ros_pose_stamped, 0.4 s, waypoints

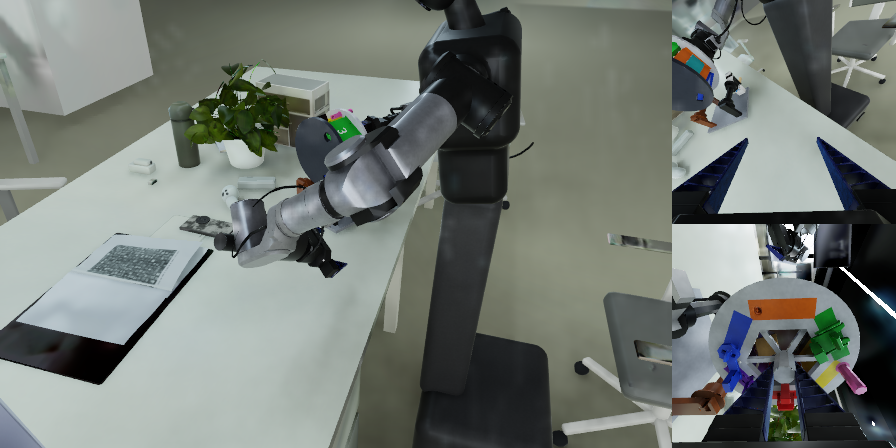R 327 -196 212, 50 86 0, 0 0 100, 28. L 239 249 144, -37 -77 -52, -72 59 -37, 102. Camera -52 1177 834, 25 -80 -54, -96 -29 0
right_pose: {position: {x: 0.3271, y: -0.1962, z: 0.2120}, orientation: {x: 0.185, y: 0.684, z: 0.682, w: 0.183}}
right_gripper: {position: 0.0280}
left_pose: {position: {x: 0.2386, y: 0.2493, z: 0.1443}, orientation: {x: 0.289, y: -0.821, z: 0.350, w: 0.346}}
left_gripper: {position: 0.1022}

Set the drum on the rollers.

right_pose: {position: {x: 0.3268, y: -0.1970, z: 0.1999}, orientation: {x: 0.185, y: 0.684, z: 0.681, w: 0.184}}
right_gripper: {position: 0.0128}
left_pose: {position: {x: 0.2387, y: 0.2493, z: 0.1442}, orientation: {x: 0.289, y: -0.821, z: 0.350, w: 0.346}}
left_gripper: {position: 0.1031}
